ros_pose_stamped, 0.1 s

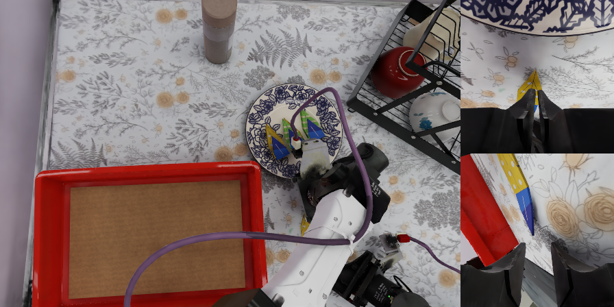R 137 -23 23, 43 63 -65, -37 -53 -76, 32. L 266 3 26, -1 1 -100, 27 -96 -2, 5. Camera 294 213 723, 13 -5 -99, 2 -100 5
right_pose: {position: {x: 0.1369, y: -0.0228, z: 0.0227}, orientation: {x: -0.866, y: 0.270, z: -0.122, w: 0.403}}
right_gripper: {position: 0.0317}
left_pose: {position: {x: 0.2664, y: 0.0031, z: 0.0259}, orientation: {x: -0.991, y: -0.134, z: 0.006, w: 0.007}}
left_gripper: {position: 0.0046}

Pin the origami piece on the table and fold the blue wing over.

right_pose: {position: {x: 0.1448, y: -0.0167, z: 0.0198}, orientation: {x: -0.868, y: 0.270, z: -0.120, w: 0.399}}
right_gripper: {position: 0.0312}
left_pose: {position: {x: 0.2726, y: 0.0058, z: 0.0106}, orientation: {x: -0.991, y: -0.137, z: -0.002, w: 0.002}}
